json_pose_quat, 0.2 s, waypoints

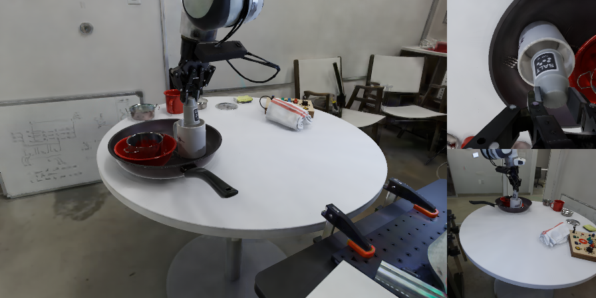R 640 167 171, 22 6 -97, -21 98 1, 33. Camera -36 470 399, 76 -46 -46, -51 -86 2
{"arm": {"position": [0.640, 0.167, 0.171], "rotation": [0.112, -0.103, 0.988, 0.016], "gripper": 0.033}}

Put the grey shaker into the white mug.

{"arm": {"position": [0.643, 0.166, 0.130], "rotation": [0.118, -0.103, 0.988, 0.014], "gripper": 0.000}}
